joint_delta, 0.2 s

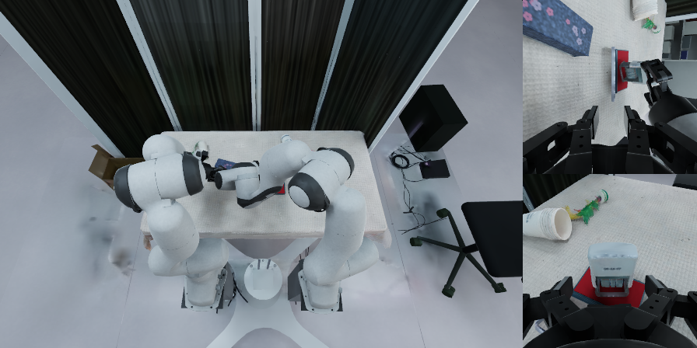R joints 20 25 27 -127 -64 107 108, 432 -34 101, 38 -69 -62, -88 -48 -1, 85. L joints 8 9 6 -145 -66 114 17, 411 171 132, 4 -84 -55, 4 -55 84, 30. Camera -175 30 1255, 48 -1 -88, 2 -100 2

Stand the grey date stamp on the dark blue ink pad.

R510440532511570454452499 L500500500500500500500499
